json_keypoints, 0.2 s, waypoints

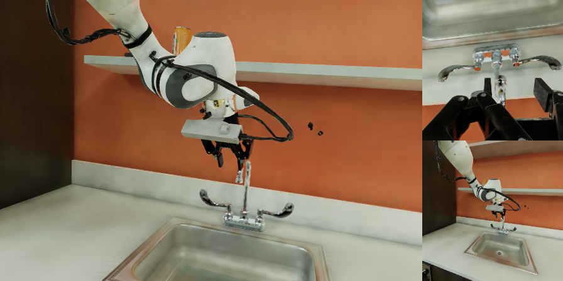R 647 -221 231, 47 -9 -88, 14 99 -3, 50. Camera -79 -378 402, 95 28 -15, 30 -95 7
{"arm": {"points": [590.5, -209.7, 336.8, 641.7, -255.4, 232.3, 651.7, -186.1, 230.4]}}

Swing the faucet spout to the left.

{"arm": {"points": [628.1, -219.7, 305.9, 678.3, -266.8, 201.6, 688.6, -197.8, 198.8]}}
